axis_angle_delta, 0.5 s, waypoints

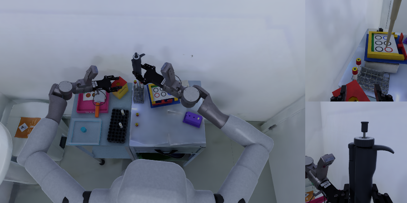R 539 72 323, 50 87 0, 87 -50 1, 38. L 570 189 139, 33 -88 -34, -94 -35 0, 49. Camera 30 -1 1134, 40 1 -92, 2 -100 0

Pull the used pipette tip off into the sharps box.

right position: -1.7 -5.3 -0.7; rotation: 0.83 0.32 -0.46 0.1; gripper: 0.0
left position: -2.5 -4.5 0.3; rotation: -0.80 0.35 -0.49 0.7; gripper: 5.0
